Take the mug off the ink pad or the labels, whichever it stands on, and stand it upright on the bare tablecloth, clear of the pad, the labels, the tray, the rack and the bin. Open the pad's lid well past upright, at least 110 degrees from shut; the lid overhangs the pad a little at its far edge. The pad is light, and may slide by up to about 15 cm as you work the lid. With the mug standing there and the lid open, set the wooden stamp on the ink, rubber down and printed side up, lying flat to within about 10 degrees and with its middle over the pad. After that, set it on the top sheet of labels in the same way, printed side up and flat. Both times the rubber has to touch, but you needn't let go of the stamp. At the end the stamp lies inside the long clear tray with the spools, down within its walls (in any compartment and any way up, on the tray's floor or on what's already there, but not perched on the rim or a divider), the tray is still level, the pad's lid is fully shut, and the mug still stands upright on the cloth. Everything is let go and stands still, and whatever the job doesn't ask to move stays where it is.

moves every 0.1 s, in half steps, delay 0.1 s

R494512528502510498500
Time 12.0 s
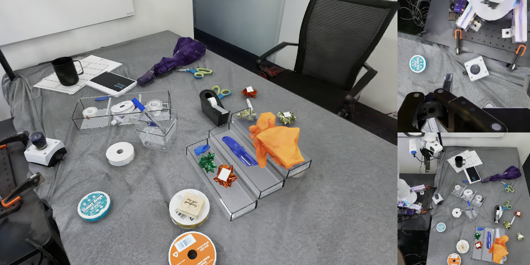C541 R371545394495593464424520562088e303468325

R487524553504520496500
R487524553504518496500
R484532567504524496492
R484534577506528496492
R481538591508534494494
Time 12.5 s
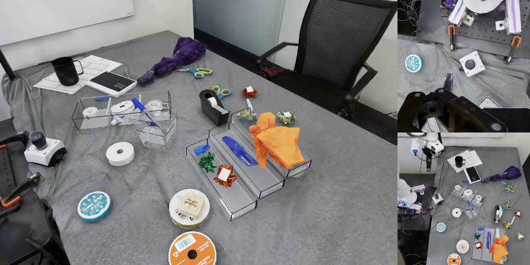C541 R369548401495594466430521569083e305467327

R486530577506528496500
R487528581506530496496
R487528587506532496500
R485532595508536496495
R487526581506530498500
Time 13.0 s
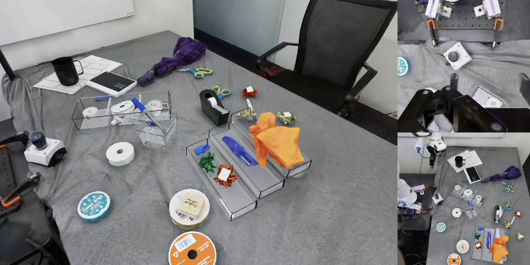C541 R365555414495596472444521580075e308464334

R487528583506530498495
R487528587506532498495
R484532597508536496500
R487526581506530498500
R487528583506530498495
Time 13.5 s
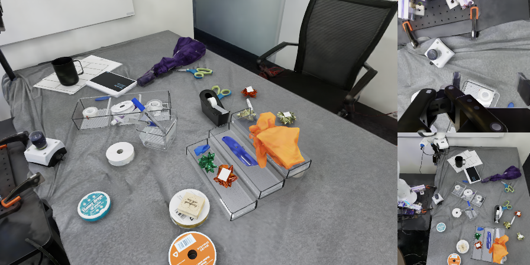C541 R362561428494597477459519589071e313461342

R487530587506532498495
R484534597508536498500
R485528583506530500500
R483530585506530500500
R483532589508532498500
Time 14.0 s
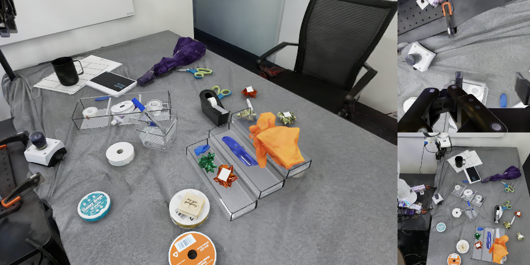C541 R360567441494598482476516596066e319460350

R482534599508536498500
R485528581506530500500
R485530583506530498491
R489532588506532498491
R489536596506534494493
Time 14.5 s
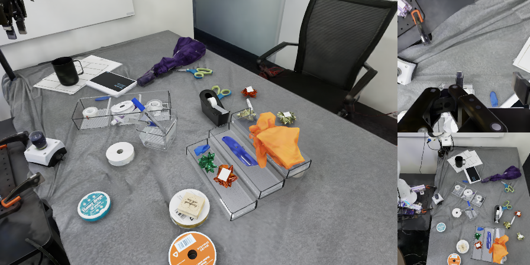C541 R356573455493599488494512599060e326460358

R493530580504526496500
R491532584504528496495
R493534588506530496495
R490540598506534494495
R490534580506526496500
